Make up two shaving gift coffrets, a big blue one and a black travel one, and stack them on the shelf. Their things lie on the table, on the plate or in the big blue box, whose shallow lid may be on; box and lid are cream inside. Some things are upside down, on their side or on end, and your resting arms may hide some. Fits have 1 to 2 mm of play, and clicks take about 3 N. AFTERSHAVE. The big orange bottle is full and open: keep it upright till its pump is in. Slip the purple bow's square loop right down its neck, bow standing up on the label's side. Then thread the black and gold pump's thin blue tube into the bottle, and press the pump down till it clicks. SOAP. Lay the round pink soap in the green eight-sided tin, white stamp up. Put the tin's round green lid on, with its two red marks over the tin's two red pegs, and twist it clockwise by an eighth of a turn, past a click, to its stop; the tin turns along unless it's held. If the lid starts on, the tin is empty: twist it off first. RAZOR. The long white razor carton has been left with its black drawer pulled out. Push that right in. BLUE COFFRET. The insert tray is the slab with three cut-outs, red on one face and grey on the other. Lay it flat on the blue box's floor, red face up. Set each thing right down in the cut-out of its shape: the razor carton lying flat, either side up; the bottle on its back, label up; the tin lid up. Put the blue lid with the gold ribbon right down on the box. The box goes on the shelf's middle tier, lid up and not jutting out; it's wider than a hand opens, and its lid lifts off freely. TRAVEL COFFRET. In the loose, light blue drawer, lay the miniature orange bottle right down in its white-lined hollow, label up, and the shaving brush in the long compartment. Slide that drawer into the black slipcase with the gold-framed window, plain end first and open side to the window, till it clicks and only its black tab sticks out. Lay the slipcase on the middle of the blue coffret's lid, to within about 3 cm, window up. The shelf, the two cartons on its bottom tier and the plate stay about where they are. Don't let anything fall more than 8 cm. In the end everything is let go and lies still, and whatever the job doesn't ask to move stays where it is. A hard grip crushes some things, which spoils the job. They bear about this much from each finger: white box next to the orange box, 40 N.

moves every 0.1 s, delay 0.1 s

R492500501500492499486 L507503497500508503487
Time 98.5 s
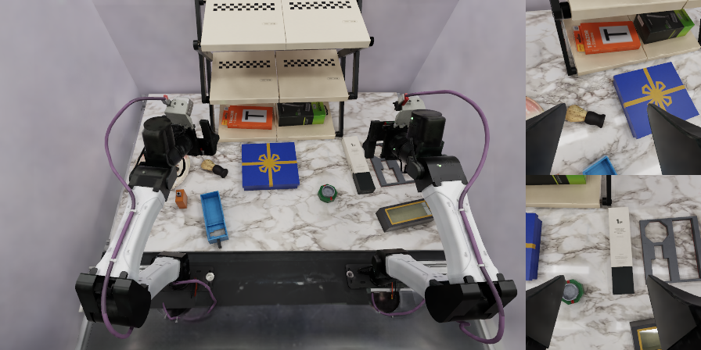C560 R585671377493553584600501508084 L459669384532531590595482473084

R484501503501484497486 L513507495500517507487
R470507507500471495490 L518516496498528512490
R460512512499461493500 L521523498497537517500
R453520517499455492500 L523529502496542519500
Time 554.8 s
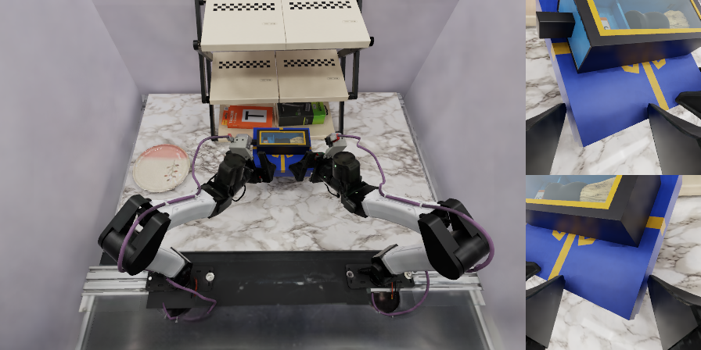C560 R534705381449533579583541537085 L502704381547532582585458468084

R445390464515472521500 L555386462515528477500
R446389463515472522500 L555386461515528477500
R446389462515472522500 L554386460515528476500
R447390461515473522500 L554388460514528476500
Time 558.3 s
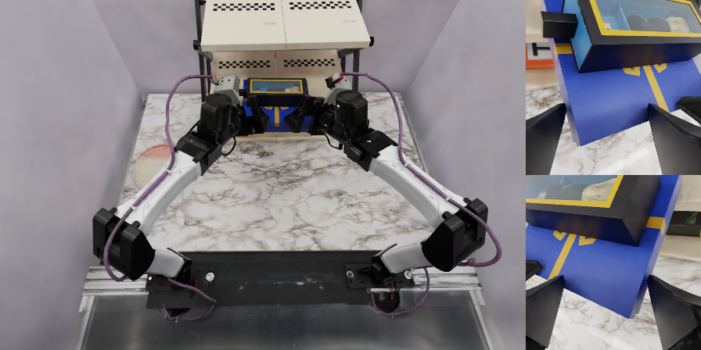C560 R527664396449531580583541537085 L495663396542530586587459472084

R435433498521466519500 L569433498521537481500
R434434496521465519500 L570434497521537481500
R433435496521465518500 L571435496521537482500
R432436496520466518500 L572436496521537482500
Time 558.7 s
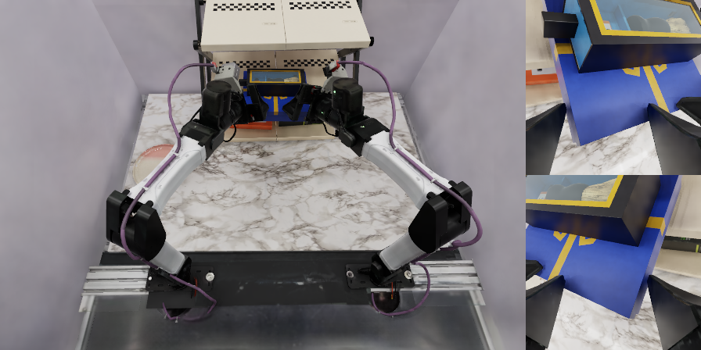C560 R527664407449530581583541537085 L495664407542530586587459472084

R432438494520466518500 L572437494520536482500
R433440491520467517500 L572439491520536483500
R434445486520467517500 L573444486520536483500
R434447484520467516500 L573447484520536483500
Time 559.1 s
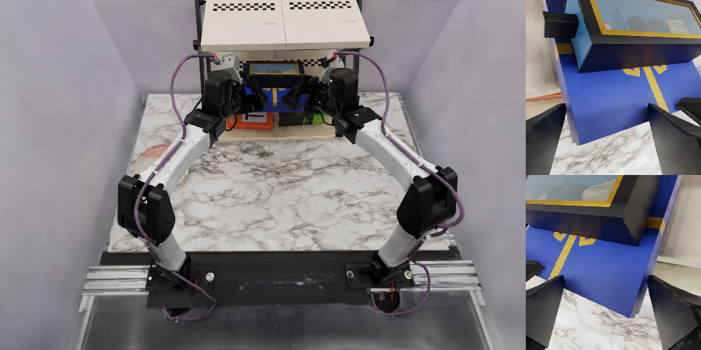C560 R526666417450530581583542536085 L494665417541529587587459473084

R434450482519467516500 L572449482519536483500
R433452481518467516500 L572451481518536484500
R433456479516467517500 L572454479517535484500
R433459478515467517500 L571457478516535485500
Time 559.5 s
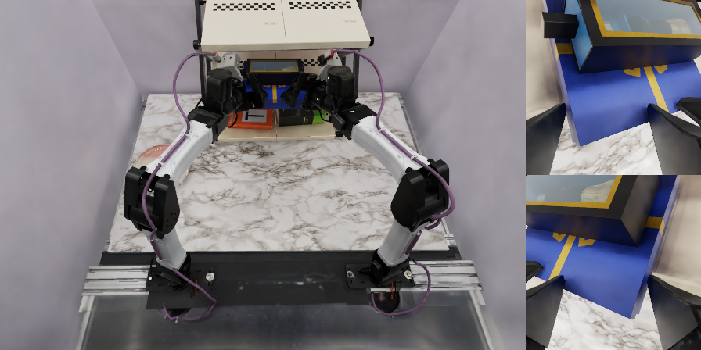C560 R526668422450529582584540537085 L494667423541528587587459472084

R434461476513467517500 L571459476515535485500
R434463475512467516500 L572461474514535485500
R434465472511468515500 L572462472513535486500
R434466470510468515500 L572463469512535487500
